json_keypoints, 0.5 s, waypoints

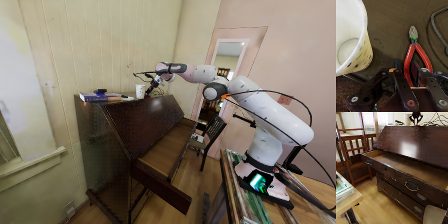R 871 -172 269, 47 18 -86, 36 -93 0, 24. Camera 348 584 438, 32 -89 -32, -91 -39 16
{"arm": {"points": [814.6, -194.4, 372.6, 862.9, -151.7, 269.0, 879.0, -193.1, 268.9]}}

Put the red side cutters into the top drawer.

{"arm": {"points": [811.0, -194.3, 371.0, 862.7, -162.8, 267.0, 870.2, -181.5, 267.0]}}
